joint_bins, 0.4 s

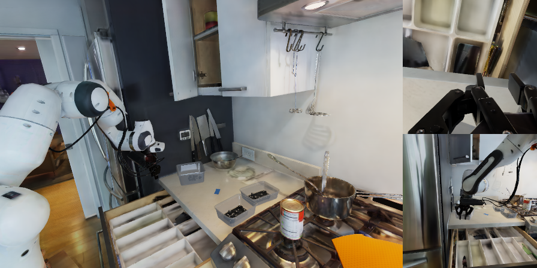R joints 22 36 5 -101 -1 147 34, 630 315 87, 13 10 -99, 14 98 12, 36. Camera 6 -579 580, 75 62 -25, 62 -78 -9

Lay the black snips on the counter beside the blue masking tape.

153 140 125 114 130 134 177 105
